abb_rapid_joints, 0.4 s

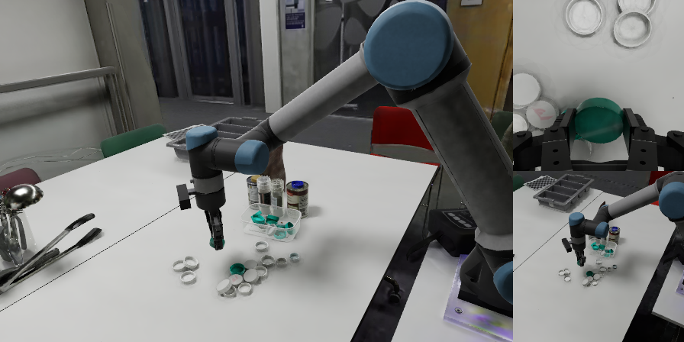R joints -170 -57 92 -125 -90 -43, 616 243 96, -2 0 -100, 80 -60 -1, 37. Camera 69 754 617, 56 -72 -41, -80 -59 -6
MoveAbsJ [-170.2,-56.6,92.3,-124.7,-89.9,-43.4], vmax, fine, tool0;
g_MoveTo 37.2;

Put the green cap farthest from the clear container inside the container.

MoveAbsJ [-171.0,-58.5,92.6,-123.8,-90.2,-46.2], vmax, fine, tool0;
g_MoveTo 0.1;
